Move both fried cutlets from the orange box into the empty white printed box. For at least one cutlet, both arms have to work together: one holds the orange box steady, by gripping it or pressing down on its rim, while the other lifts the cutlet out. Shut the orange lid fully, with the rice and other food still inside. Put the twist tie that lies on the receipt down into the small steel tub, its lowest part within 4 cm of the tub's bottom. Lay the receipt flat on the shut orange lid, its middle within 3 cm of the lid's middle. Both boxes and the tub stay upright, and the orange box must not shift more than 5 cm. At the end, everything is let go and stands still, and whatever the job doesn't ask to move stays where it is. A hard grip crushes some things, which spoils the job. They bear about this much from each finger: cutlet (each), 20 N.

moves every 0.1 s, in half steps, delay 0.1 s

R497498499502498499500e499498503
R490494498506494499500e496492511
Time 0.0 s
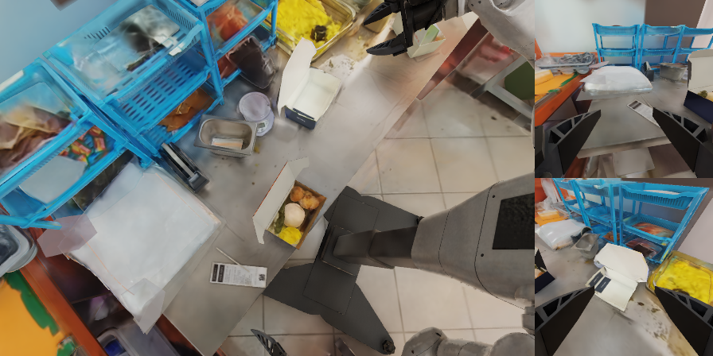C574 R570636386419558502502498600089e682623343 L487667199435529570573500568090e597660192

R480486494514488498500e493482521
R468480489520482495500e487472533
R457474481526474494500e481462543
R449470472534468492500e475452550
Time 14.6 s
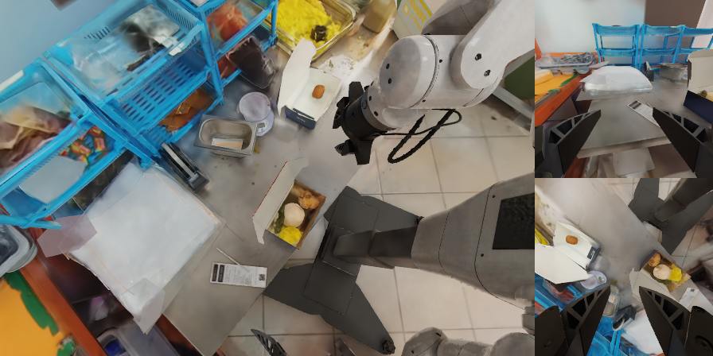C574 R539626309485598516507518402043e608543349 L487667199435529570573500568090e597660192

hold
L523476533493514499460
L545450565488530499460
L556438580485536501460e521480437
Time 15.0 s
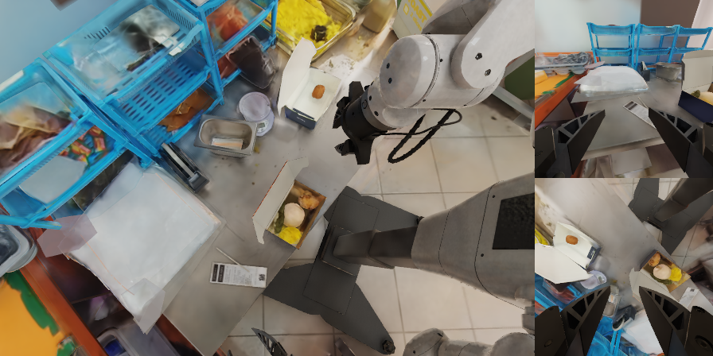C574 R539625309485598516507518402043e608543349 L490664203440531574578501563067e598659190

L555440578484536499466e518472422
L562446579480536496477
L558442579482536500490
L556440580483538502500e475464425
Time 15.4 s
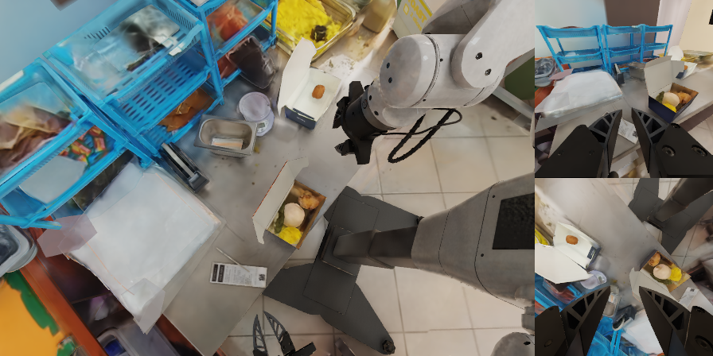C574 R539625309485598516507518402043e608543349 L502651220460539583591505541024e599655178

L556440580482538500500e462454416
L560444578479538499500
L558442579482536500500
L555436578486536502500e415442439
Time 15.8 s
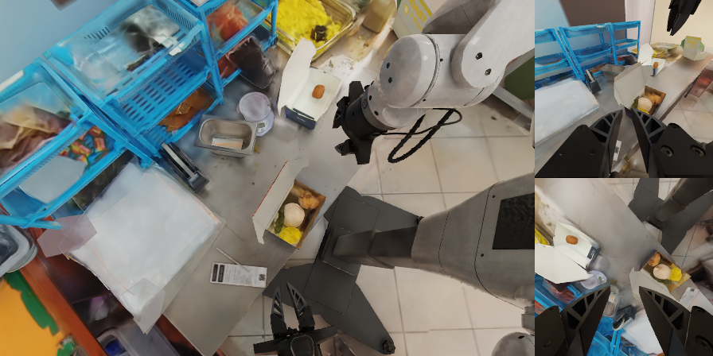C574 R539625309485598516507518402043e608543349 L513640236483549585598506516023e590647165

L556436580486538502500e400428440
L532468544487522502500
L509488514493508503500
hold
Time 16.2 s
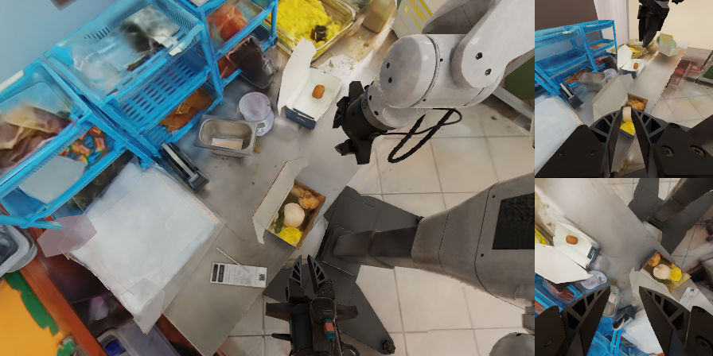C574 R539625309485598516507518402043e608543349 L522630247499556583600507497023e576638156

hold
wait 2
L501500502e498500501
L502500508501504502500e495500503
L504500518501508502500e488498503
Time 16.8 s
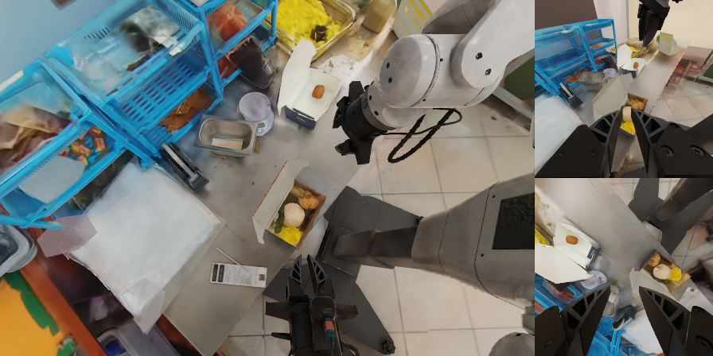C574 R539625309485598516507518402043e608543349 L522630248499556583600508496023e575638156

L506500526502512504500e479496503
L508500531502516504500e473494504
L512502539502518504500e468492507
L515504544501520506500e463490507
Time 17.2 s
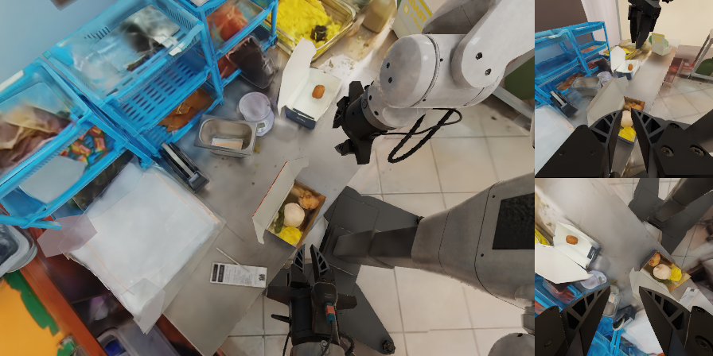C574 R539625309485598516507518402043e608543349 L524630252505556583599509488023e571637157

L518508547501522506500e460486508
L520510546500524504500e455482508
L523514547498526505500e451478508
L522516545496526506500e449474509
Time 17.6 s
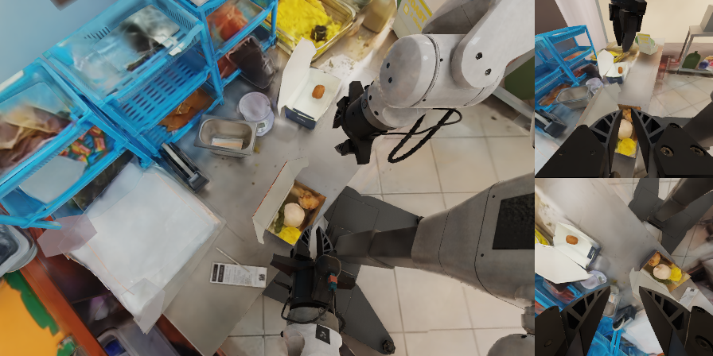C574 R539625309485598516507518402043e608543349 L528633263518556581595513470023e563634158

L523520542496524506500e451470508
L522526536495524504500e454466507
L521532530493524503500e455462504
L516536523493520503500e457458503
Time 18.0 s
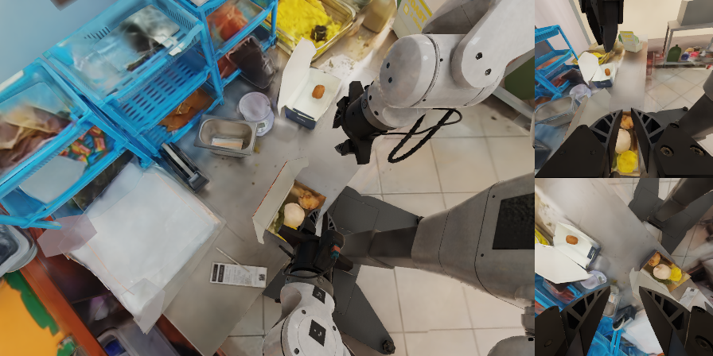C574 R539625309485598516507518402043e608543349 L533637270529558576588515455023e554629160

L512540516493518503500e462456500
L510546506490516503500e467456500
L504548498490512503500e470454499
L498548492490508503500e476452496
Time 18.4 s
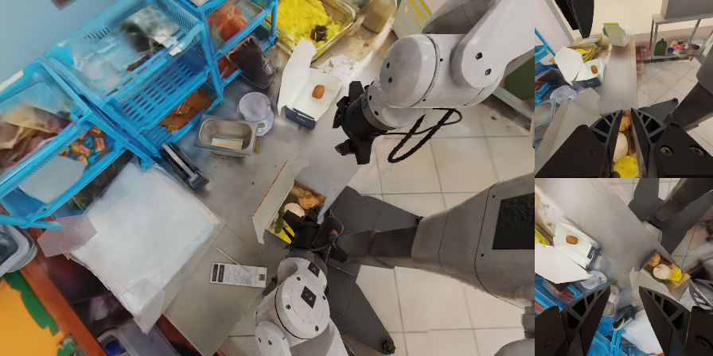C574 R539625309485598516507518402043e608543349 L538647274539563567580513442023e546620160

L492550484489506501500e480452494
L487550477489504501500e484454494
L480548472491500500500e489456492
L478544468490496498500e495458489
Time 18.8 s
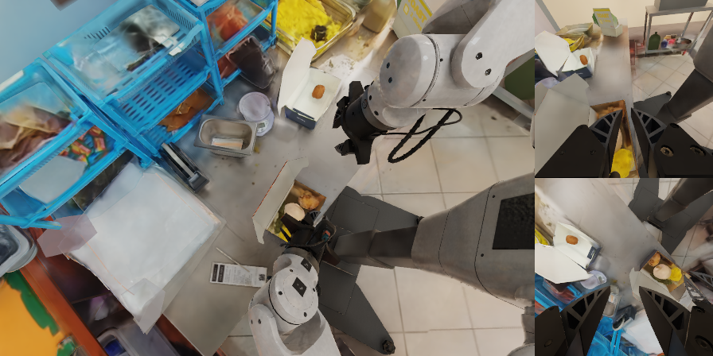C574 R539625309485598516507518402043e608543349 L537657271542567561578508437023e543611159

L474542464490494498500e497460488
L473538462493494499500e501462488
L470536461496492500500e505466487
L470532461496490500500e506470486
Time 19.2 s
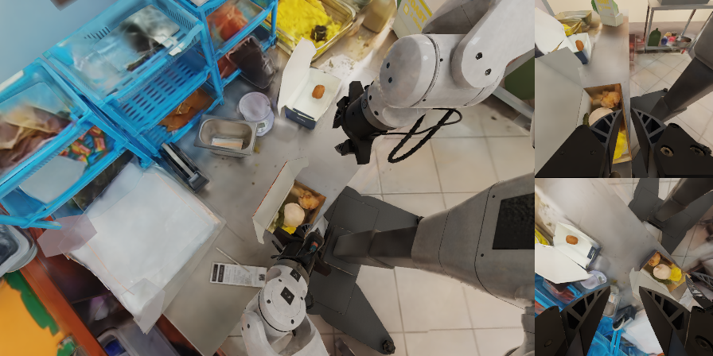C574 R539625309485598516507518402043e608543349 L533666264542570559580503440023e542603157

L473528462495490498500e507474488
L476524465497490499500e508478489
L479520470498490501500e508482489
L481516474497492499500e507486492
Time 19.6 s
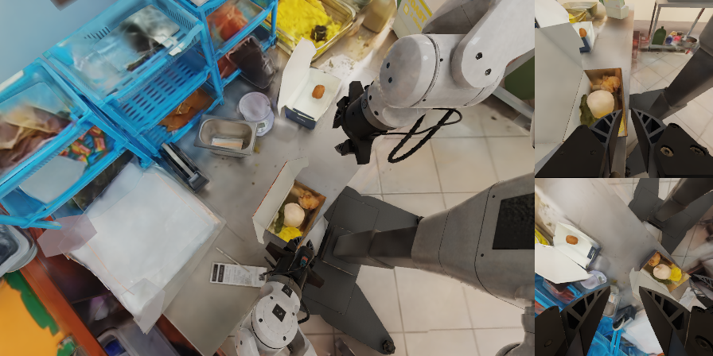C574 R539625309485598516507518402043e608543349 L529672256539571559583501445023e543599154

L483512479499494498500e505490493
L486508485500494500500e505492496
L490506489e505494496
L496500495e502496499
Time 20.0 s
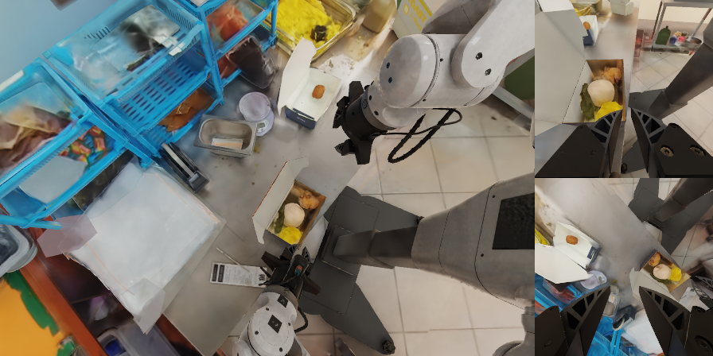C574 R539625309485598516507518402043e608543349 L527674253537571560586500448023e544597153

hold
hold
hold
hold
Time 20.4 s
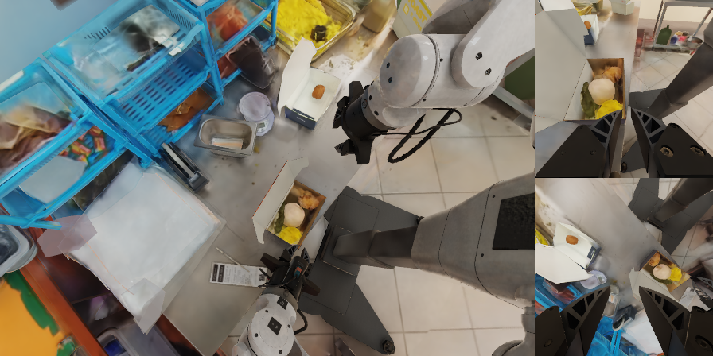C574 R539625309485598516507518402043e607543348 L526674252536571560586500449023e545596153

R497514495500502500500e488500494
R490552478501506497500e459502480
R484602459503508492500e420508454
R485644441503506492500e393520434
R488664430505502496500e383536419
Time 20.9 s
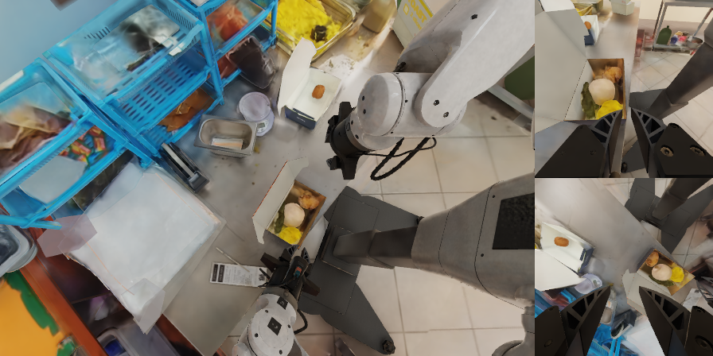C574 R536639303487598517502517402043e598545342 L526674252536571561586500449023e545596153

R498668423504494498500e386548411
R506656421500490500500e401554410
R512626432499488503500e428550424
R510578455501490502500e456536450
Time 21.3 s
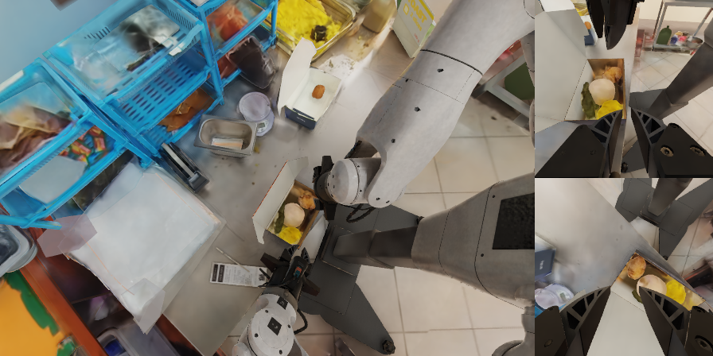C574 R535670288486598517504518402043e578553327 L526674252536571561586500449023e545596153

R507532479e482516477
R501508493
hold
hold
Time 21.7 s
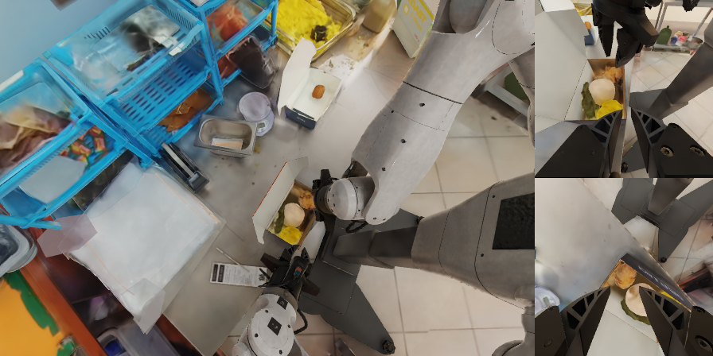C574 R536676284485597517507518402043e573557321 L526674252536571561586500449023e545596153

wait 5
R500510500 L503508507
R503520501497500499500 L507514514
R502524504 L512518516
R498524505 L514520515
R496524506 L514522515
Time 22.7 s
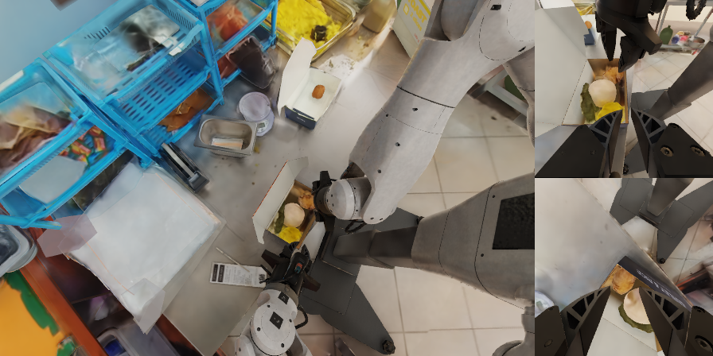C574 R536680284485598516507517402043e572559321 L527676255535571561586501449023e543597154

R497526504 L515522517
R497516504 L511514510
R497514504 L511512508
R496514502 L509514509
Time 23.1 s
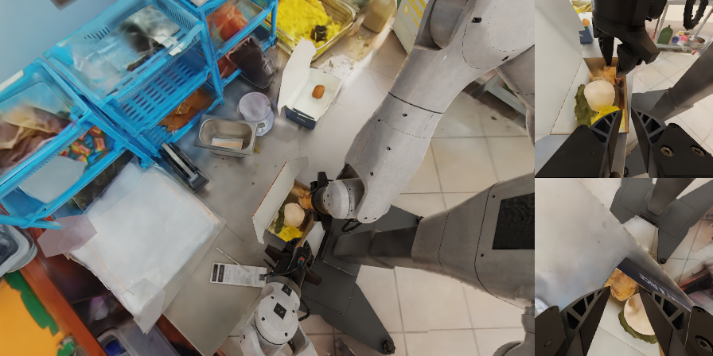C574 R536684285485598516507517402043e571562321 L529679257536571561586500449023e542598155

R499514503 L509514509
R498508501 L507510505
R496508502 L504508505
R496508502 L504510505
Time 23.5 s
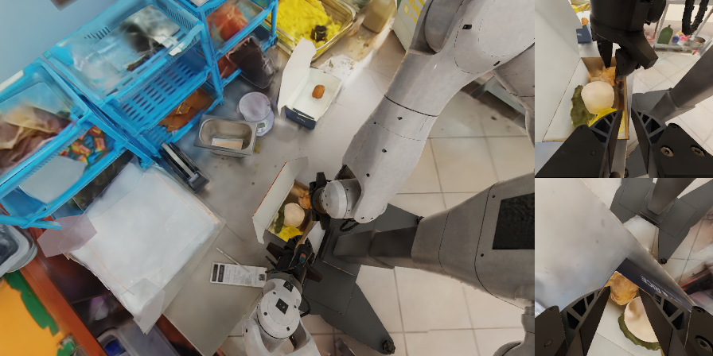C574 R535686285485598516507517402043e570563321 L530681259536571561586501449023e541599156

R499510503 L505510506
R498510501 L507510505
R498510501 L507510505
R498506501 L506508504
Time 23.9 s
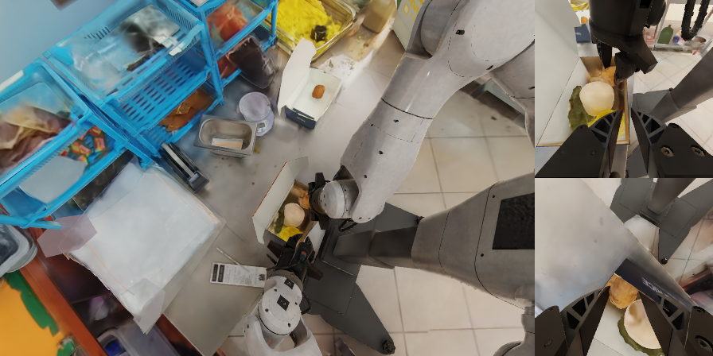C574 R535689285485598516507517402043e569565321 L530682260536571561586501449023e540600157

L504506500499500498494
L502504499499500498494
L502504499500500500488
L503502501500500500490
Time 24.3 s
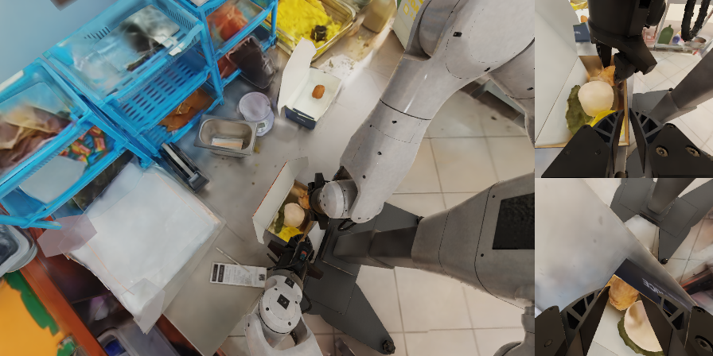C574 R535689285485598516507517402043e569565321 L531683260536571561586500449018e540600157

L503502501500500500492
L503502501499500498495
hold
hold
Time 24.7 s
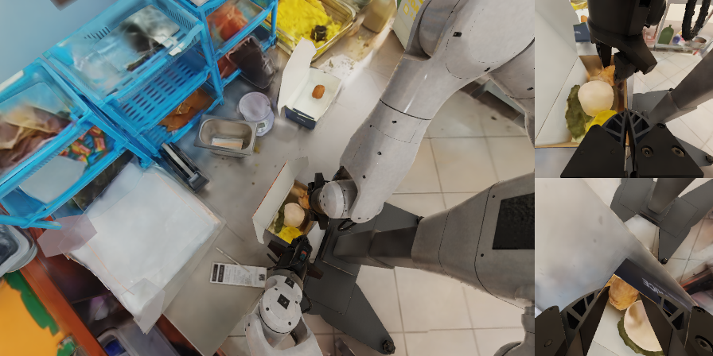C574 R535689285485598516507517402043e569565321 L531683260536571561586500449003e540600157

hold
L502500499500500500504
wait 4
R500500500500500500495
R500500500500500500495
R500500500500500500492
R500500500500500500492
R500500500500500500492
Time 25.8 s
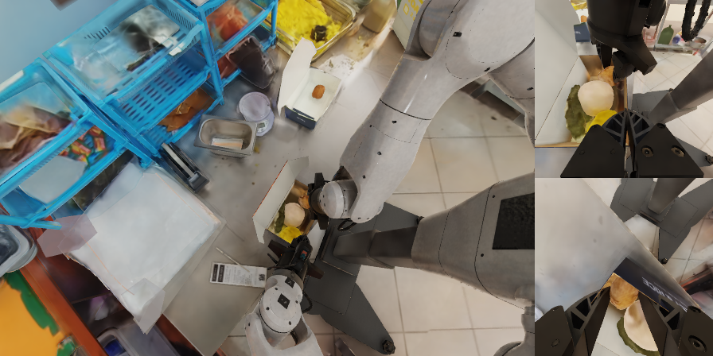C574 R535689285485598516507517402037e569565321 L531683260536570561586500449003e540600157

R500500500500500500492
R500500500500500500492
R500500500500500500492
R500500500500500500495
